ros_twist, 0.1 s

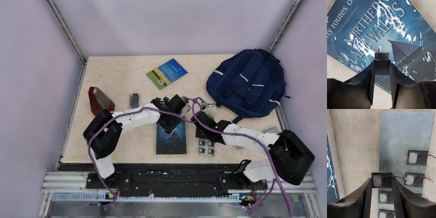R 228 -136 44, 57 3 -82, -5 -100 -7, 28. L 239 27 57, 22 -22 -95, -70 -71 0, 22. Camera -156 21 970, 49 3 -87, 1 -100 -3

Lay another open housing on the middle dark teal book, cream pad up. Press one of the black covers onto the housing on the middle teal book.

right_twist: {linear: {x: 0.000, y: 0.000, z: 0.000}, angular: {x: 0.00, y: 0.00, z: 0.00}}
right_gripper: {position: 0.017}
left_twist: {linear: {x: -0.002, y: 0.006, z: -0.033}, angular: {x: 0.09, y: 0.05, z: -0.02}}
left_gripper: {position: 0.011}
